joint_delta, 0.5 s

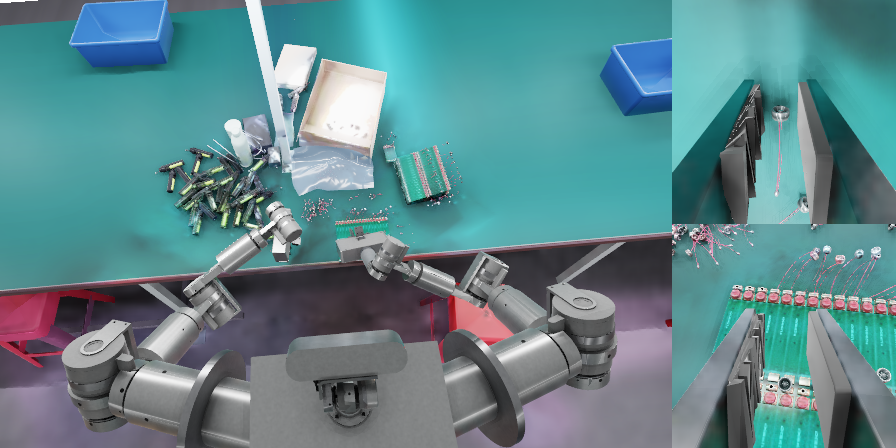R joints 136 -81 -142 -86 -4 85 55, 528 -77 87, 77 14 -62, 15 -99 -4, 17. L joints 39 89 -38 -59 -35 101 39, 508 169 16, -1 0 -100, -99 13 1, 13. Camera -105 10 1381, 46 -2 -89, -8 -100 -2

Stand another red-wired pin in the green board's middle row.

R500500500500500500500501 L502491498491499503507497
